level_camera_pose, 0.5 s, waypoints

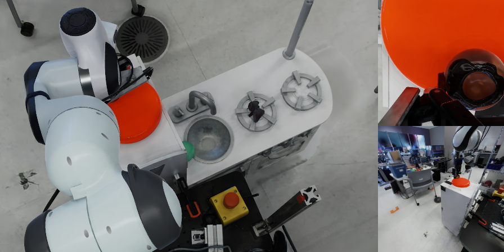R -200 1246 510, 2 100 0, -84 2 -54, 60. Camera 1308, 0 95 32, 100 0 0
R450811378502600500416502446060

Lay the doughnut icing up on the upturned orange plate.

R459814371500600500410500456020
